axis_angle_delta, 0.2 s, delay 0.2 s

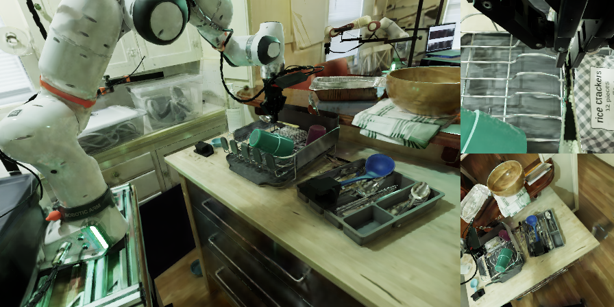R 674 175 159, 1 0 -100, 95 30 0, 8. Camera 183 -641 496, 30 85 -44, 92 -38 -11

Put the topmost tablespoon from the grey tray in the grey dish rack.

position: 0.0 0.2 -4.5; rotation: 0.56 0.53 -0.64 0.3; gripper: 0.0
